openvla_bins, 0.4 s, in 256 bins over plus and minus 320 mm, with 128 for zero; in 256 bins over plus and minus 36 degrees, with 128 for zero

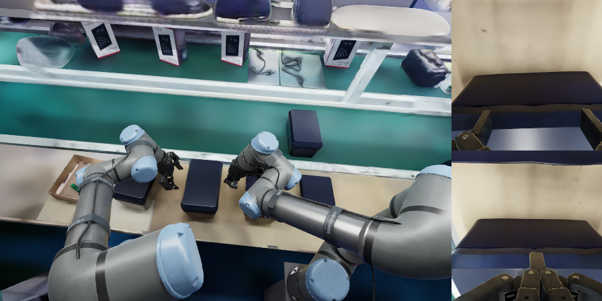R 6 126 980, -39 50 78, -9 82 -57, 0. L -196 120 999, 36 56 75, 9 -82 57, 88. Camera 1022, 2 -57 -82

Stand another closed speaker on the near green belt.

126 133 136 128 128 128 0 129 134 136 128 128 128 255
